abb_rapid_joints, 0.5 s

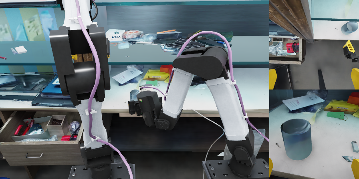R joints 57 119 39 61 50 13, 334 62 53, 97 9 -21, 10 -99 3, 93. L joints 12 77 97 -82 6 12, 276 264 297, 47 0 -88, -2 -100 -1, 93. Camera -380 123 540, 86 -2 -51, -4 -100 -1
T_ROB_R: MoveAbsJ [57.0,118.6,38.6,60.5,50.1,13.1], vmax, fine, tool0;
T_ROB_R: g_MoveTo 92.6;
T_ROB_L: MoveAbsJ [12.4,77.0,96.7,-82.3,5.8,12.3], vmax, fine, tool0;
T_ROB_L: g_MoveTo 93.0;

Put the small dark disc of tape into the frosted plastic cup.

T_ROB_R: MoveAbsJ [37.7,103.3,25.0,50.9,28.6,12.2], vmax, fine, tool0;
T_ROB_R: g_MoveTo 82.7;
